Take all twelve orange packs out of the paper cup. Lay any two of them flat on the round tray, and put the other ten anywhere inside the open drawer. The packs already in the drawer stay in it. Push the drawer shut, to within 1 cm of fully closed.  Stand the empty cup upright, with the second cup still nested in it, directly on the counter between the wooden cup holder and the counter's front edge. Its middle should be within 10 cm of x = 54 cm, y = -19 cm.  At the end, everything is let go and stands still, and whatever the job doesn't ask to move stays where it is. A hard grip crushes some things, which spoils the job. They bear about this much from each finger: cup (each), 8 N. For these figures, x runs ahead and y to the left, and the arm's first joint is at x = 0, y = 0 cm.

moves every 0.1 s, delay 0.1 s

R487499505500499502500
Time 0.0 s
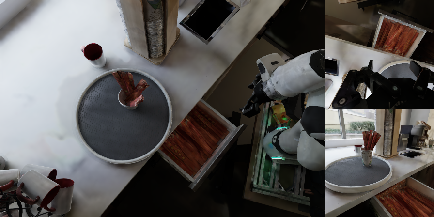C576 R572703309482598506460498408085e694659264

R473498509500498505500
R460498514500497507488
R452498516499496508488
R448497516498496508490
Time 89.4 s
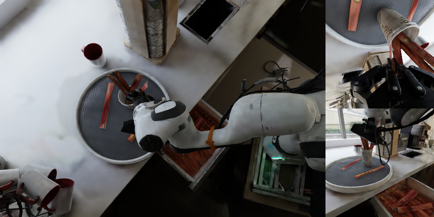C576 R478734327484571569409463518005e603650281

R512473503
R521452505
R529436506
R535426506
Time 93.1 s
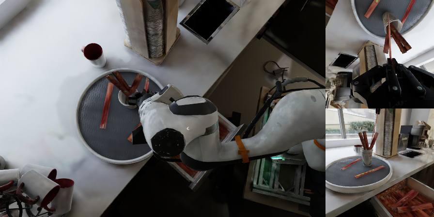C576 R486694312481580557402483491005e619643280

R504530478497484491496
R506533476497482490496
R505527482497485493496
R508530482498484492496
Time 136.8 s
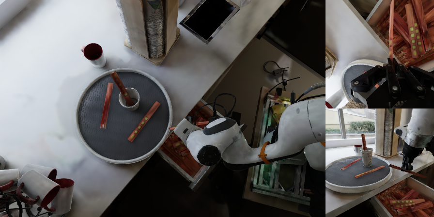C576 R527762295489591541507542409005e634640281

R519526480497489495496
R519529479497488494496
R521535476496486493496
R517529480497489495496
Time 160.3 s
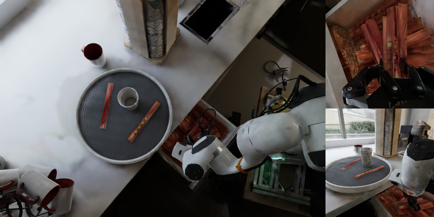C576 R537800282509591540540533415040e605649278

R500448496
R502430495
R509428482500502500500
R514433470499505502500
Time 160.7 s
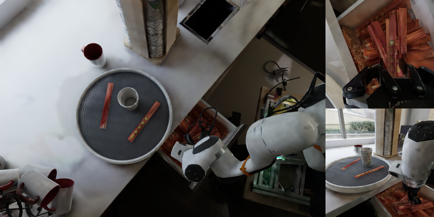C576 R535787281508591540538534414040e612646277

R520458459498508503494
R524481455498511504494
R525498455498513504494
R521505466498511502500
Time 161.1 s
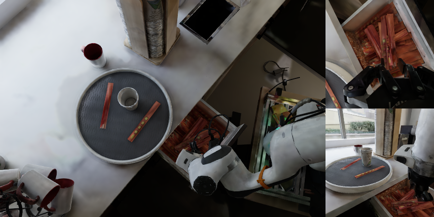C576 R539774269505592538530535411035e625641276

R519508466497513503500
R517508464496516505500
R516507461496516506500
R516508456495518508490
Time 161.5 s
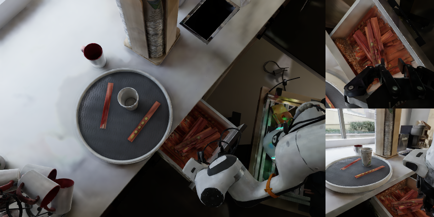C576 R544776258505593536517534408034e627641274

R516509454494521509490
R513508465495517507492
R512508468494518508500
R512509467493520509500
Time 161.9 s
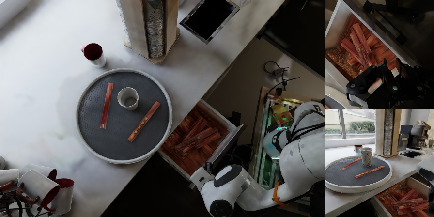C576 R548778247502595531498531405024e628641272

R512511467491523510490
R513511467491524510490
R512511471491525510493
R511510474491525510500
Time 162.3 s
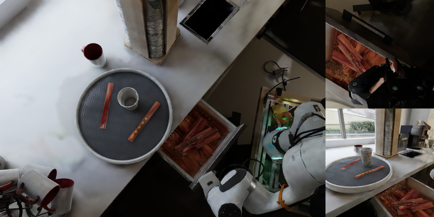C576 R551782236497597523471522407014e628641271

R510510478490525510486
R509510481490525510486
R507519485490524511487
R505527488491523511500
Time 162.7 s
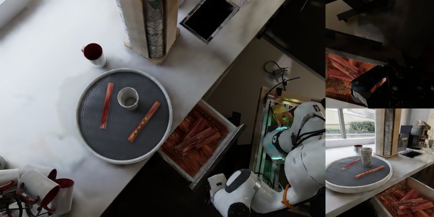C576 R553785231492598516450510414002e628641271

R501538495495516508500
R499548498497509504500
R495555499499505502500
R493545498498503500500
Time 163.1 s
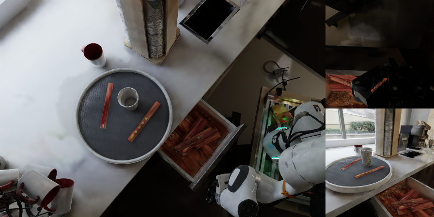C576 R555795231483597514437500422000e621643270

R483536503500503500500
R472528509501502502500
R462519516503501504500
R458514521504501505500
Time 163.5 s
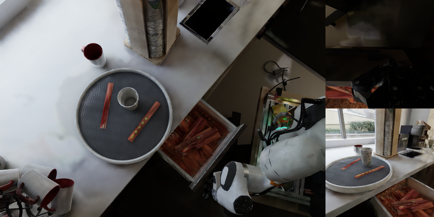C576 R552802234482597516436500423000e612647270

R463510518503501504500
R456507525505501505500
R452505530505501506500
R453505530506501506500
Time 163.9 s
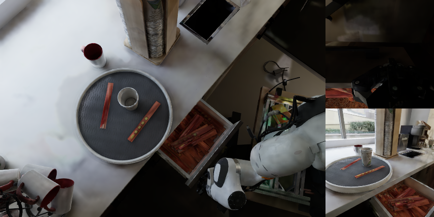C576 R544804240477596518436499423000e606649270

R450505533506501506500
R449504534507501506500
R451504532507501506500
R449504534507501506500
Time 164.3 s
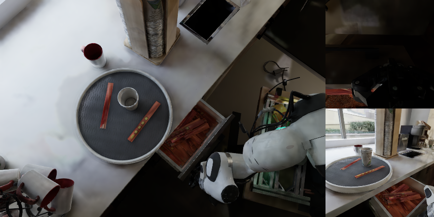C576 R535804247473594522436499423000e604650271

R448504535507500506500
R451504534507500506500
R449504536507501506500
R447504537507501507500
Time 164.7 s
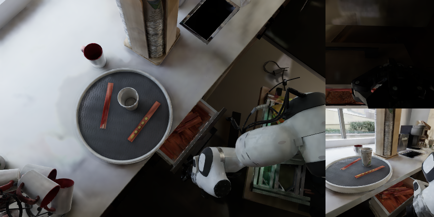C576 R525804255468591525436499423000e600652272

R450504535507501507500
R449504535507501507500
R452504534507501506500
R455504531506501505500
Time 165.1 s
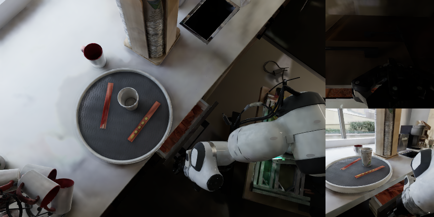C576 R515804264463588530436499423000e596655273

R463504525505501504500
R467504521504500503500
R471505519504500503500
R474505517503500502500
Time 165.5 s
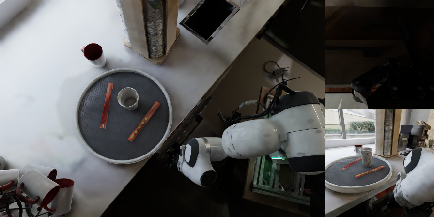C576 R508804269461586532435499424000e593657274

R478505515503500502500
R479505514503500501500
R479505514503500501500
R479505514
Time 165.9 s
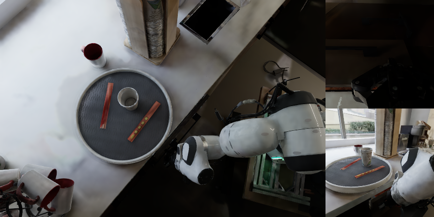C576 R505804272460585533435499424000e592658275

R478505515503500501500
R478505516503499501500
R480505515503499501500
R482505513
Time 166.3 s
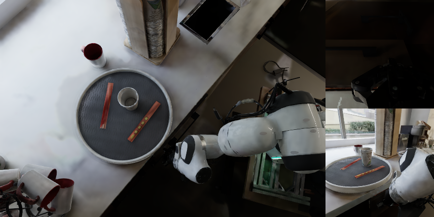C576 R503804273460585534435499424000e591658275

R484505511
R486505509
R487505509
R488505508
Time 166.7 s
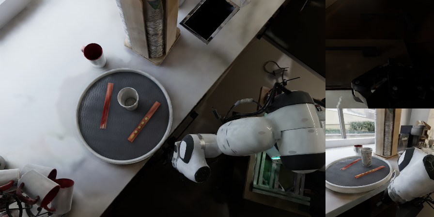C576 R501804274459585534435499424000e590659275

R491504507
R494503504
R498502501
hold
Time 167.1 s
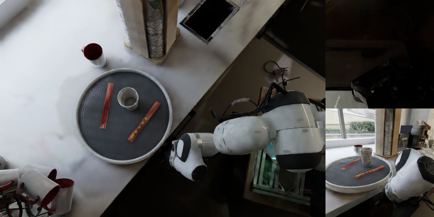C576 R499806276459584535435500424000e589661275

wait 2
R500498501
R500498501
R500498501
R500498501
R500498501
R500498501
R500498501
R509490493
R518481485
R532464479502502502500
R547448475503504503500
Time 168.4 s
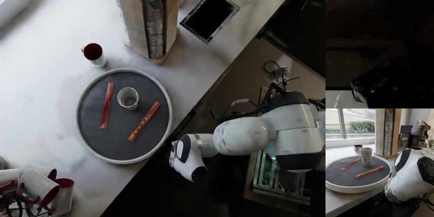C576 R498804275458583536436500423000e590660275

R556436487506508507515
R551449493505508506515
R551447506507511509512
R547447517508514511515
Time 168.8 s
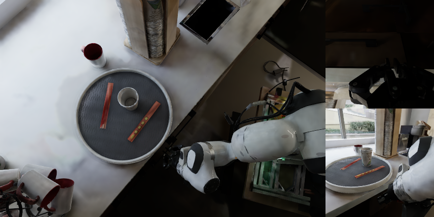C576 R504789272454577543433501426014e602651274

R544442523510516513512
R538438525511518514523
R532436526512518515513
R518439528511518514528
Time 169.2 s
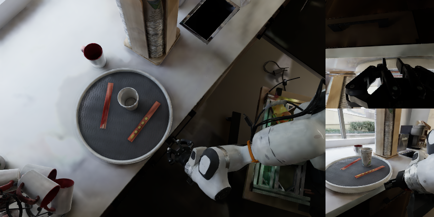C576 R509771280451563560423501436032e615645274

R505443530511519513519
R493459525507516509528
R482473518505514506521
R475485513502512504512
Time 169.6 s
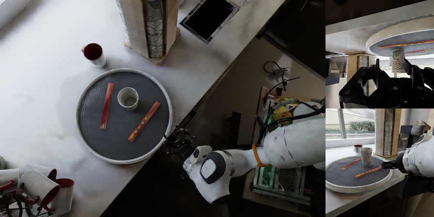C576 R507752291454547575414497450061e620643275

R481497508501509501500
R476505507500507498508
R471509506499506497508
R465509506499506496507
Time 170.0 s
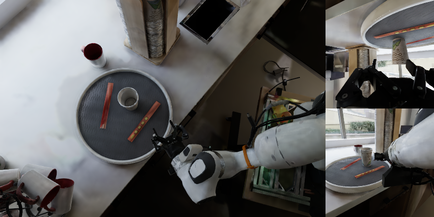C576 R498747296458542580410495456073e614645274

R472509503498506496500
R471512501498505496508
R472513499497504495508
R473514498497504495508
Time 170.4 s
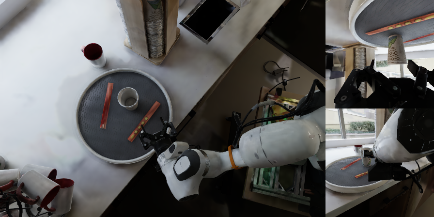C576 R485746299463542583408496461085e605649273

R476513497497504495500
R481513496497503496500
R485513494497502496500
R490512494497502496500
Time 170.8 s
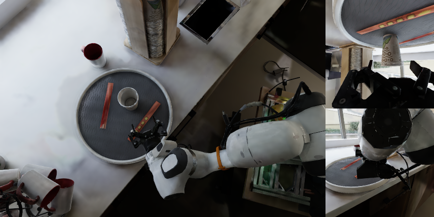C576 R478747301465544583407498463085e599653272

R493511493497502496500
R495511493497502497500
R496510493497502497500
R497511493497501497500
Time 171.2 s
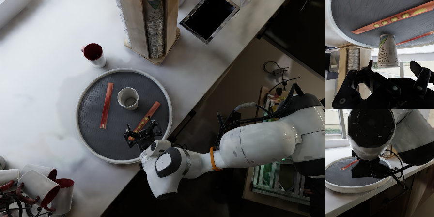C576 R474748301467544583407498463085e595656272

R497510493497501496500
R500510492497501497500
R503510492497501497500
R505509491497501497500
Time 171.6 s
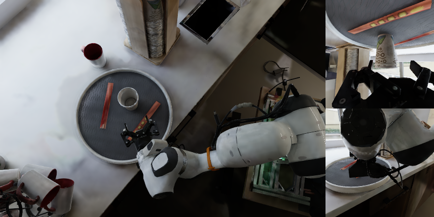C576 R471748301467545583407499464085e593657272

R506509491497501497500
R507509491497501497500
R507509491497501498500
R506507492
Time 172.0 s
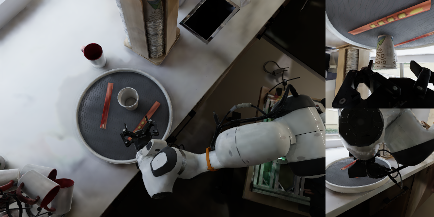C576 R471749301468546583407500464085e593657272

R504505493
R503502496
R503501498
R502500501
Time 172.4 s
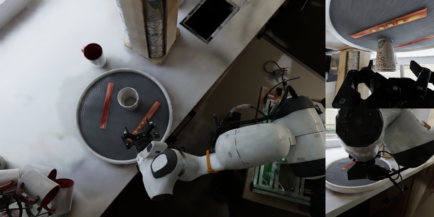C576 R472750299469547582406500465085e593658271

R502500502
R502500502
hold
hold
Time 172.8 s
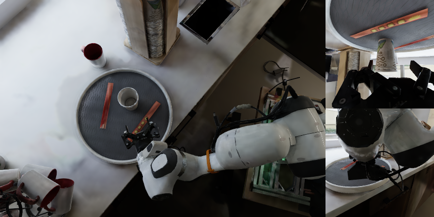C576 R472751299469547582406500465085e593658271

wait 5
R497507508
R493515516
R488524526
R482531532
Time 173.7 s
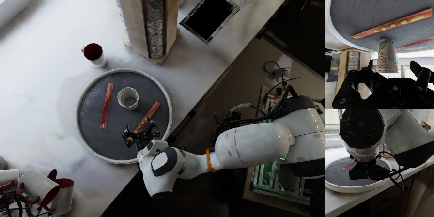C576 R473753303470548582406501465085e592658272

R480533532
R476530535
R472525536
R471518536
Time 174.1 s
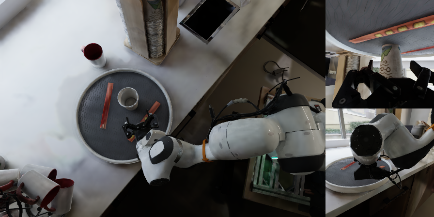C576 R470761313471549582406502465085e588661274

R471512536
R472509532
R474507529
R478506519
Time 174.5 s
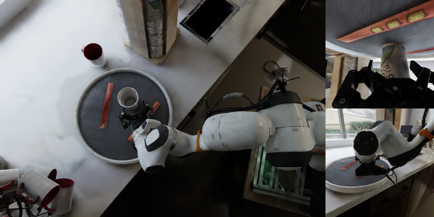C576 R466763323471549582406500466085e585664277

R482506511
R485506505502498500493
R486505502502498500493
R489505502501498500495
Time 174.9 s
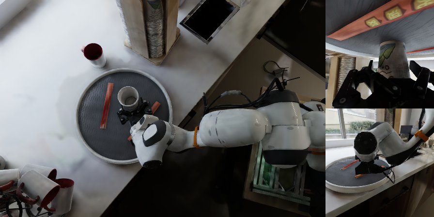C576 R464763326470548582406500466080e583666278

R492504502
R496502501
hold
hold
